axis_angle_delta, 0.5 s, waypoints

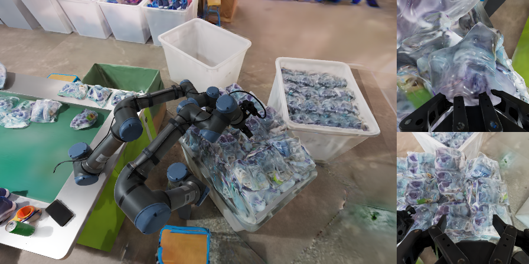R 216 -615 418, 34 -35 -87, -72 -69 0, 88. L 421 -414 146, 0 0 -100, -28 96 0, 23. Camera -433 -527 1234, 57 13 -81, 23 -97 0

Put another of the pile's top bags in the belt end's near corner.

right rotation: -0.11 -0.37 -0.92 0.1; gripper: 8.8
left position: -0.1 1.0 4.7; gripper: 0.0
